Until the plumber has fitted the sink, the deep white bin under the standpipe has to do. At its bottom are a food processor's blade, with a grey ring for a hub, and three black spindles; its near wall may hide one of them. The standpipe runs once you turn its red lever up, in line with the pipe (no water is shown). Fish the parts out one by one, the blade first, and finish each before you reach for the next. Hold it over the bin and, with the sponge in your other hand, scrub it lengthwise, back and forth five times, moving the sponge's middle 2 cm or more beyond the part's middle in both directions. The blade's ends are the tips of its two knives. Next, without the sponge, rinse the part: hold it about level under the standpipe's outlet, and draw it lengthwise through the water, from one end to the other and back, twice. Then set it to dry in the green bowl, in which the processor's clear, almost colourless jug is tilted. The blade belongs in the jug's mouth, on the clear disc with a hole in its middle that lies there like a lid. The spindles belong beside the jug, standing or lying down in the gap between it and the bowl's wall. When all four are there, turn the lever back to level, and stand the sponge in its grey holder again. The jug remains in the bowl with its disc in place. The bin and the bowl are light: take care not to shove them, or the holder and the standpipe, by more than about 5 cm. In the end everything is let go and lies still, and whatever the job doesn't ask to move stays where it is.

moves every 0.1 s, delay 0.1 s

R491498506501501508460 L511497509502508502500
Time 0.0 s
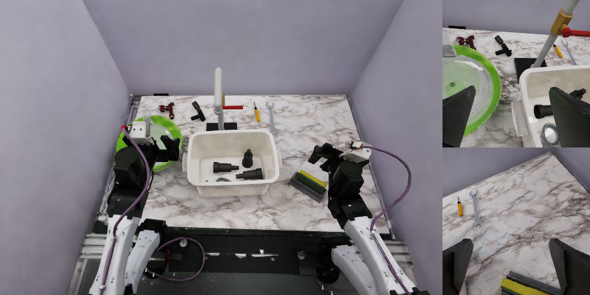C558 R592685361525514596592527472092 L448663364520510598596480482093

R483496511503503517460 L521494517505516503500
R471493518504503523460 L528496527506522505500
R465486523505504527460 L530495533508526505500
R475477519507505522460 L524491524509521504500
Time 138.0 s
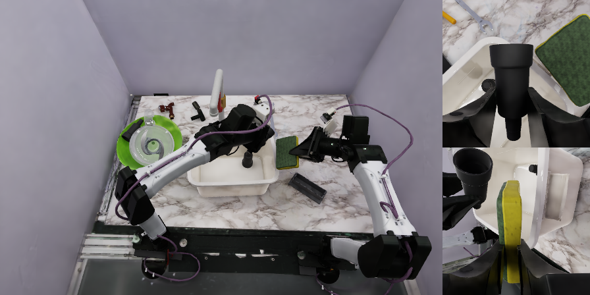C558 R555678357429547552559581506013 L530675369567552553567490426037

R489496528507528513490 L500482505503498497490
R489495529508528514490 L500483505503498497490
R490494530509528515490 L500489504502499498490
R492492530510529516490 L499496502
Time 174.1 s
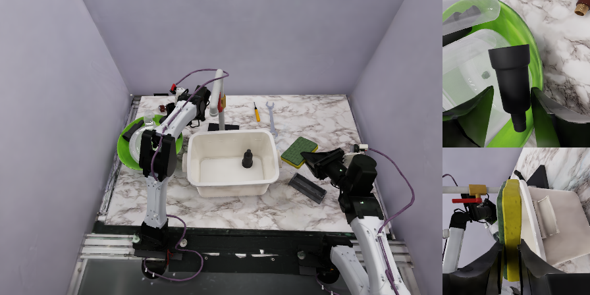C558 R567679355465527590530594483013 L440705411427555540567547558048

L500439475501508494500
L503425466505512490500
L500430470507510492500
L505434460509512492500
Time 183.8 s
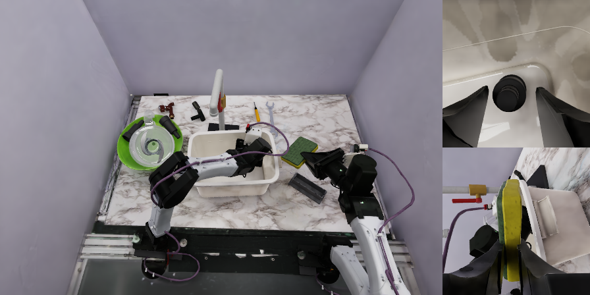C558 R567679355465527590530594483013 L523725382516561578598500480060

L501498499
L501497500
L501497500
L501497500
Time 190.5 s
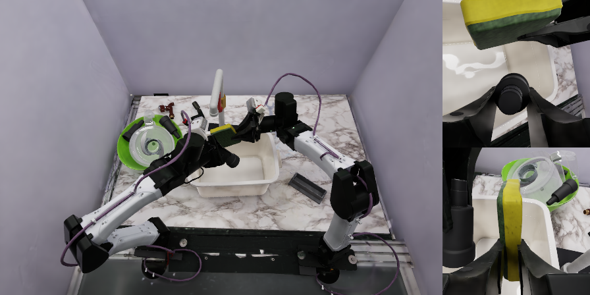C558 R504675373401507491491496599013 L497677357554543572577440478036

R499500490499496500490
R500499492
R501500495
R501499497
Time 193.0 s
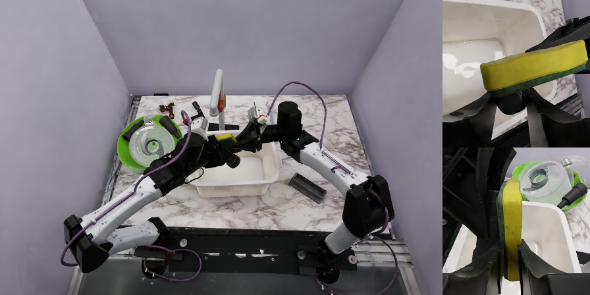C558 R503671361401508493493495600013 L498677357555543571577440477036

R503500496 L498500501
R518520498497498501490
R527531500497498500490
R531538501496497500490 L499499502
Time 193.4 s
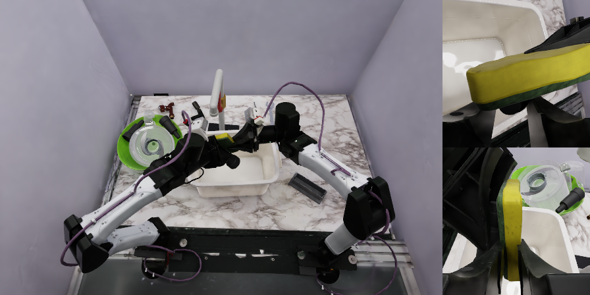C558 R504672361400507496495493600013 L498678356555544570577440477036

R522527499497496500490 L499498503
R520525496500494501490 L499498503
R521525496502495502490 L499498503
R509510497502496502490 L499498502
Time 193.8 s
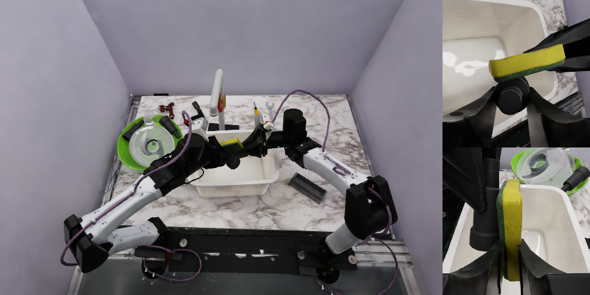C558 R510680361400508495495497600013 L498678356555544571577441477036

R495493497500496501490 L499498502
R475464494501495501490 L499498502
R462446492502495502490
R459441490501495502490
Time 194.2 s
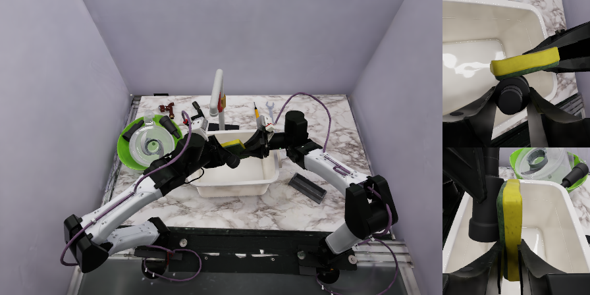C558 R510679362400508496496496600013 L498677357555543572577440477036

R462448488498496501490
R485482491495497499490
R504510496493497499490
R519534500492497498490
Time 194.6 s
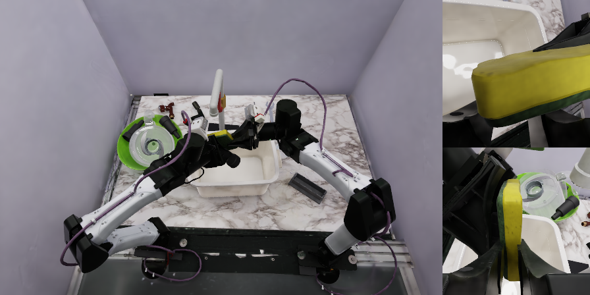C558 R501665360400506495494489599013 L498677357555543572577440477036

R527544502493498498490
R530546500493496498490
R521530497496495499490
R519526495499494501490
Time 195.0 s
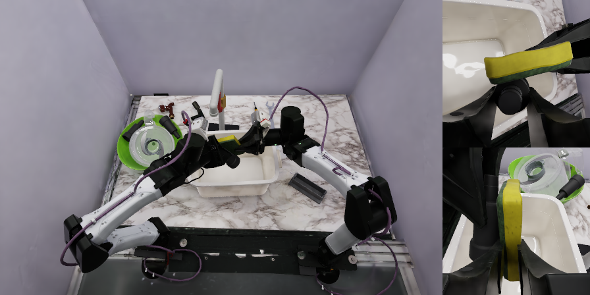C558 R508677362400508497497496600013 L497677357555544572577440477036

R520527495501495501490
R509513496501496501490
R496494496499496501490
R476466493500495501490
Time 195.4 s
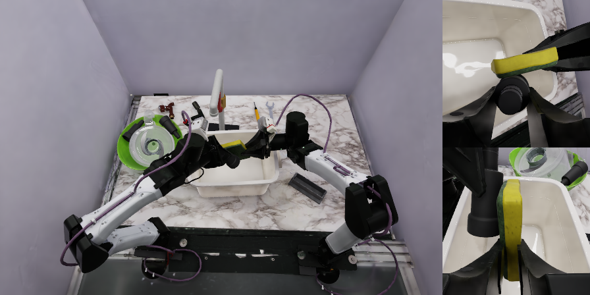C558 R513683362400508497496496600013 L497678357555544571577441477036

R463447491500495502490
R459441490500495502490
R462446488498496501490
R485481491495496500490 L501502500
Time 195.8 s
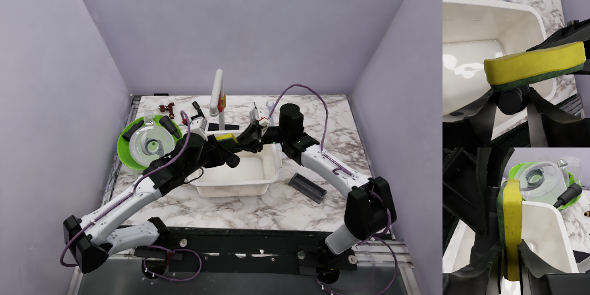C558 R502667361400506495495490599013 L497677357555543572577440477036

R503511496493497499490 L501502500
R519534500492498498490 L501502500
R526544502493498498490 L501502500
R530546500493496498490
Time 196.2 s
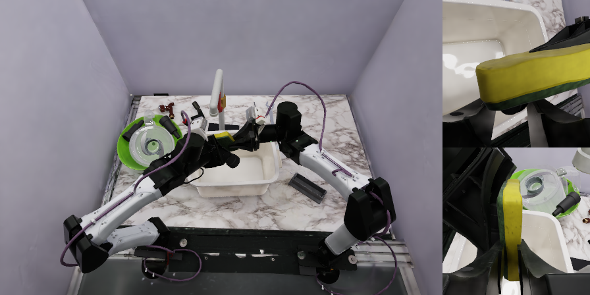C558 R503670361400506496495491599013 L497677357555543572577440477036

R521530497496495499490
R520526495499494501490
R521527495501494501490
R509512496501495501490
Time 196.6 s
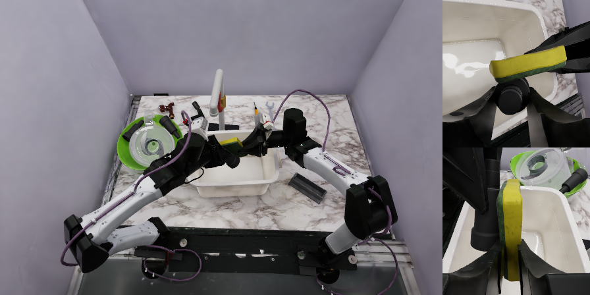C558 R510680362400508496496496600013 L497678357555544571577440477036

R495494495499495500490
R475467492499495501490
R462449490500495501490
R459443489500496502490
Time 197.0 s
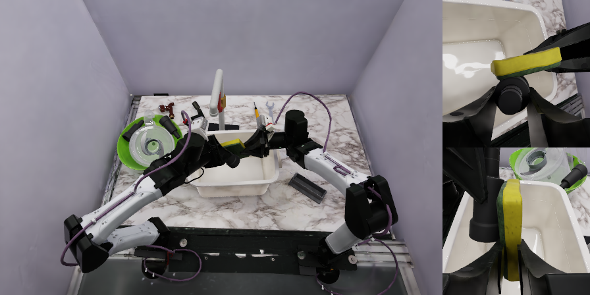C558 R510679362400508496496495600013 L497677357555543572577440477036

R462448488498496501490
R485482491495496500490
R503509496494497499490
R518532499493497498490
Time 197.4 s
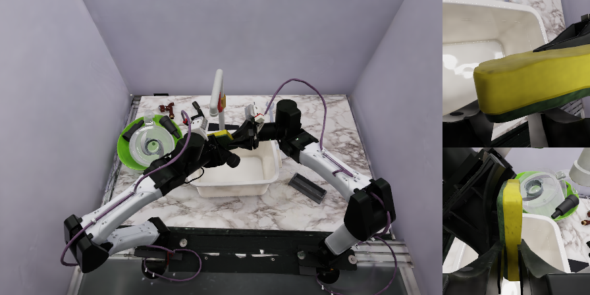C558 R501665360400506495494489599013 L498677357555543572577440477036

R526543501493497498490
R530546500494496498490
R521531497496495500490
R520527494499494501490
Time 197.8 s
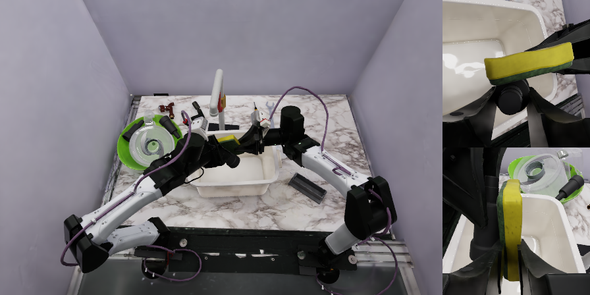C558 R509678362400509497497497600013 L497677357555543572577440477036

R521527494501494502490
R509511496501495501490
R495493495499495501490
R475465492500494501490
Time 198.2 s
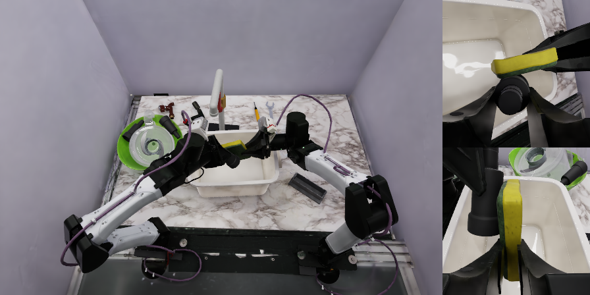C558 R513683362400508497496496600013 L497677357555544572577440477036

R462447491501495501490
R458441489500495502490
R462448487498496501490
R485483491494496500490
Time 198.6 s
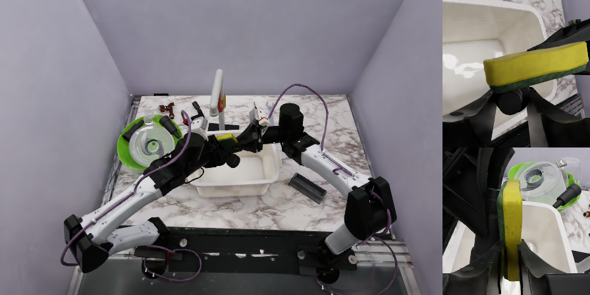C558 R504669361400507495495490599013 L497677357555543572577440477036

R504511496493497499490
R518532500492497498490
R526543502493497498490
R530546500493496498490
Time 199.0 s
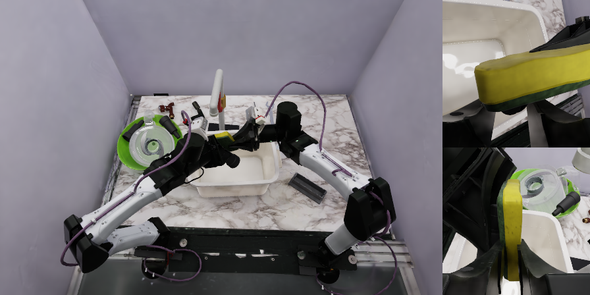C558 R503669361400506496495491599013 L497677357555543572577440477036

R521532497496495499490
R520529494498494500490
R521528494500494501490
R509512496501495501490
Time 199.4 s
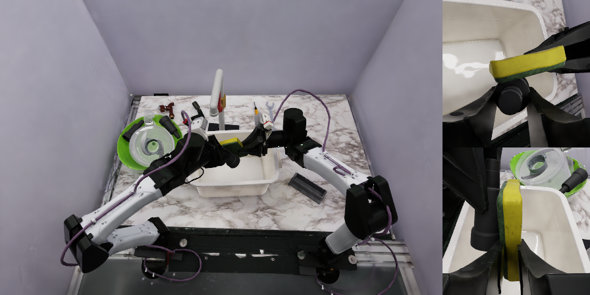C558 R510680362400508496495496600013 L497677357555544572577440477036

R495494495499495501490
R476466493500495502490
R462448491500495502490
R459442489500496502490
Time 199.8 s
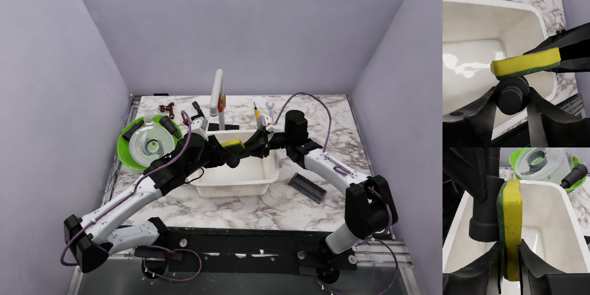C558 R510679362400508496496495600013 L497677357555543572577440477036

R461447488498496501490
R484482491495497500490
R504510496493497499490
R518532500493497498490
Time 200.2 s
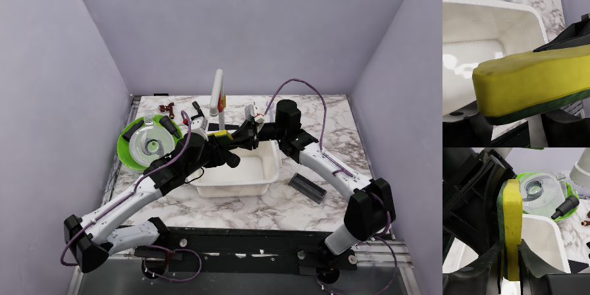C558 R501665360400506495494489599013 L498677357555543572577440477036

R524539501493497498490
R524536499494496498490
R519528497496495499490
R514520496499495500490
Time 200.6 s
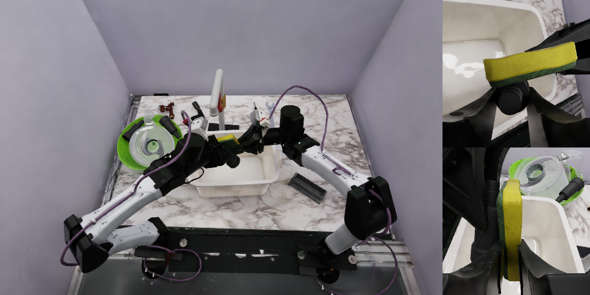C558 R507675362400508496496496600013 L497677357555543572577440477036

R511515497500495501490
R510514499500496501490
R510513498499496501490
R509514498499496501490
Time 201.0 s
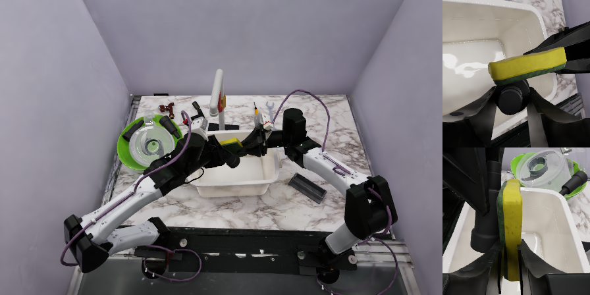C558 R509679361400508495495495600013 L497677357555543572577440477036

R509514498499496500490
R509514498498496500490
R509514498498496500490
R507513498497496500490
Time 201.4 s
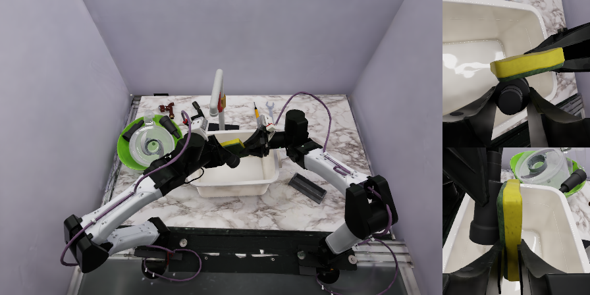C558 R511680362400507495495494600013 L497677357555543572577440477036

R505511498497496500490
R503509498498496500490
R503509498498496500490
R503509498498496500490
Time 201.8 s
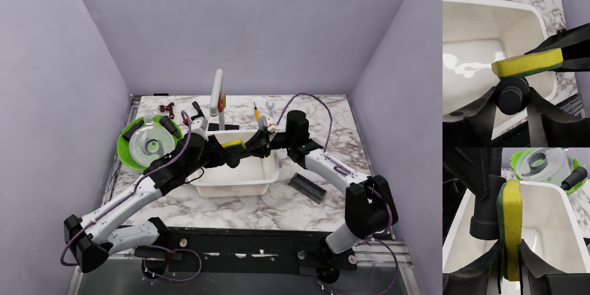C558 R512681362400507495495494600013 L497677357555543572577440477036

R503509498497496500490
R502509498497496500490
R501508497497497500490
R499505497498498500490
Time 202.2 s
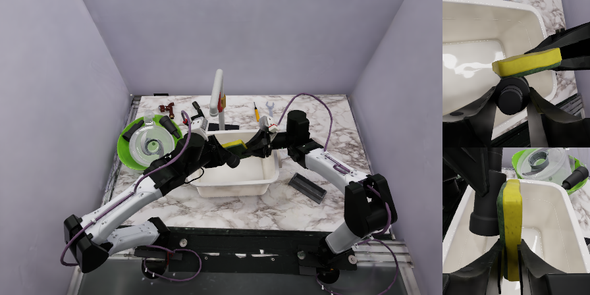C558 R513683362400507493493494600013 L498677357555543572577440477036

R500502498
hold
hold
R503503510498500499490
R507504521497500498490
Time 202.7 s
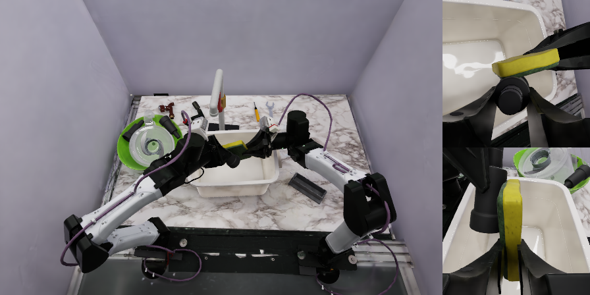C558 R514683362401507492492495600013 L498677357555543572577440477036

R520498521497504496490
R532488517498508495490
R538478511501511495490
R541468505505512496490 L499496502502499496490
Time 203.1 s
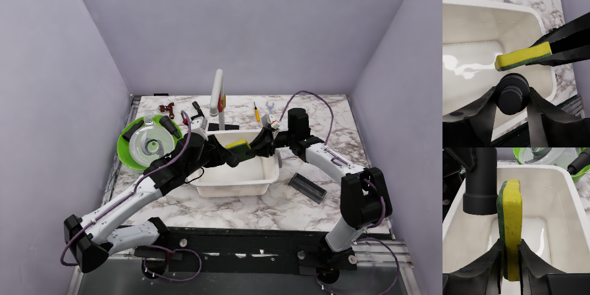C558 R519688365401509492493505600013 L497677357554543572577440477036

R541461500508512496490 L497490506505496492490
R542460497509512496490 L495486509507494488490
R543463496509513496490 L491485509508493486490
R544466495508514496490 L489484509508492484490
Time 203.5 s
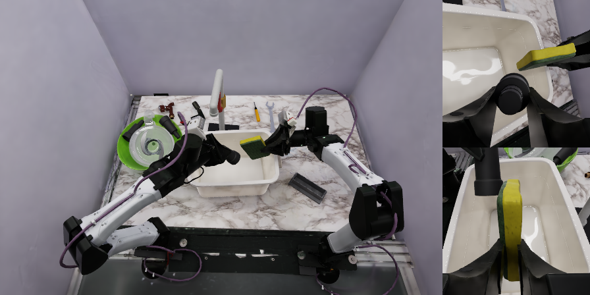C558 R532681364401512503503504600013 L497675359554536576574437477036

R544469493508514496490 L489485509508492484490
R545472492508514495490 L488486509508492484490
R545476491507515495490 L488486509508492484490
R545478491507515495490 L487486509509492484490
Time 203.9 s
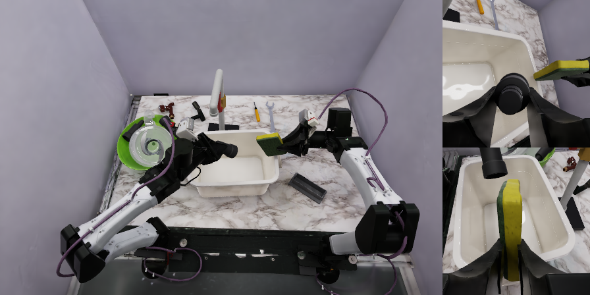C558 R545675362402514517517500599013 L493672362552523582567429478036

R545478491507515495490 L486485508509491483490
R546479490508516495490 L485484508510491482490
R540480491507514495490 L485485507509492483490
R526482493507510495490 L482483508510491481490
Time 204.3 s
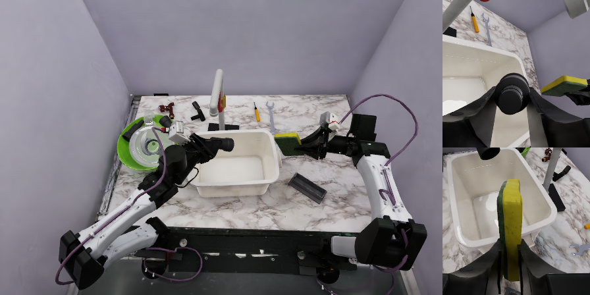C558 R559672359407516532532497595013 L489670364546509588558422478036

R512485495506505496490 L480482508511490480490
R504487498505502496490 L477482508512489478490
R502487500505501496490 L474481507513489477490
R502487501505501496490 L472479506514489476490
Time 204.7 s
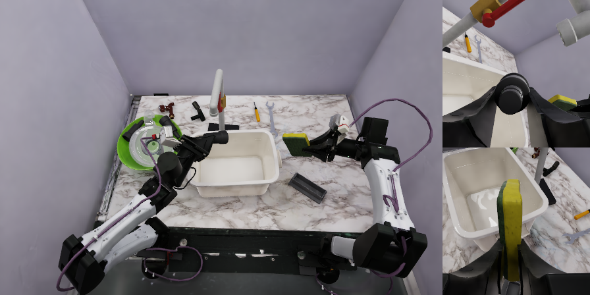C558 R564671358409516537537496593013 L482667368535492593545414476036

R503486502505502496490 L471478505514489475490
R503489502505502497490 L470479503514490476490
R502494501503502497490 L470481502514490477490
R502498501 L487489507510492485490
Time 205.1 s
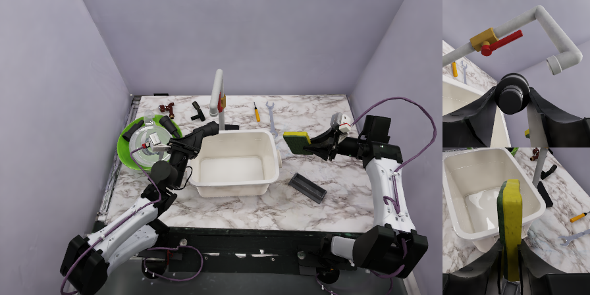C558 R564668358409516538537492593013 L474664370521476595531410471036

R502500502 L506495512506495491490
R502502503 L525498517503499496490
R502502502 L536499519502501497490
R501502501 L540491519503501497490
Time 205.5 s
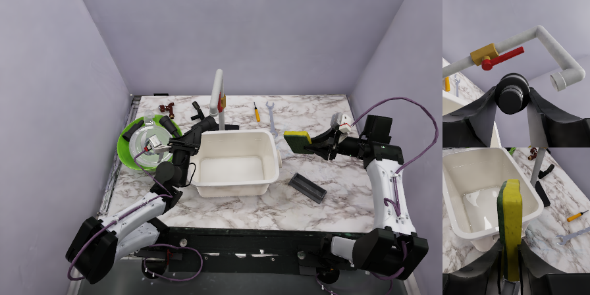C558 R564667358410517539538490592013 L475667375512473596526408471036

L540484519505501497490
L539486519505501498490
L539491519504501500490
L531493514503501501490
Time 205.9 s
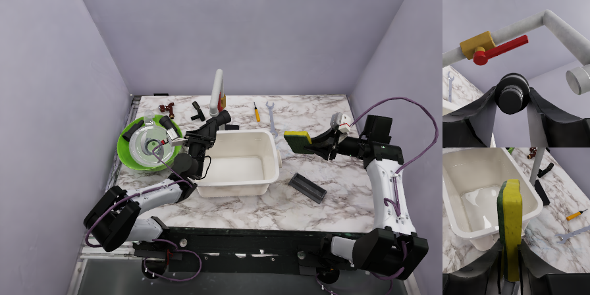C558 R564668358410518539538490592013 L488667382512473595524407471036

L532495512502502502490
L532496511501503502490
L520498503500504503490
L505503493498505505490
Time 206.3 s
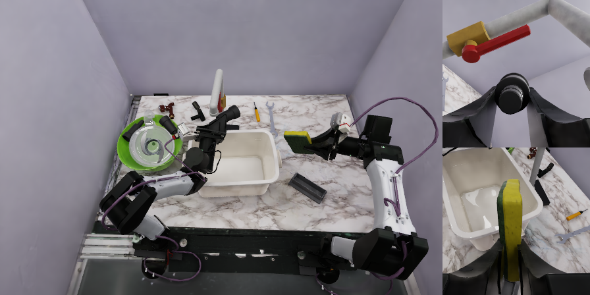C558 R564668358410518539538490592013 L496668387512472595524408470036

L485503481498505505490
L474506473497505506490
L470508472496506507490
L470510474495505506490
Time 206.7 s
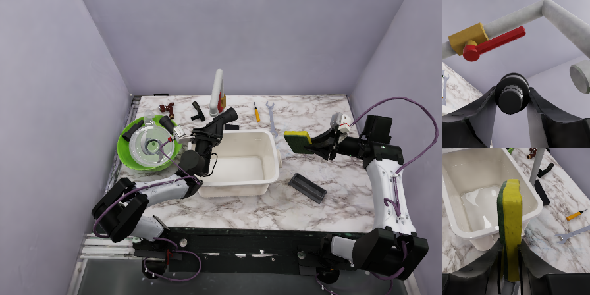C558 R564668358410518539538490592013 L490666382513472595524408469036

L472514476494506507490
L473518476493506507490
L474514478495505506490
L475508480497503504490
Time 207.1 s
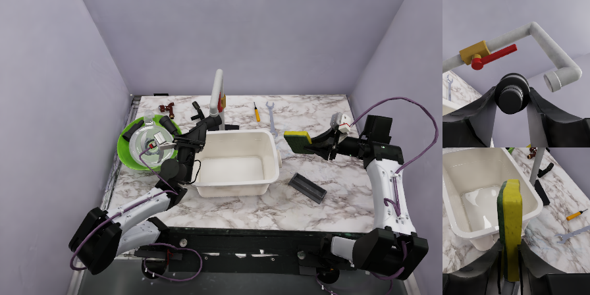C558 R564668358410518539538490592013 L477662375512470595523408468036

L488511488497504504490
L506512500497503503490
L521513511498502503490
L535514519497503503490
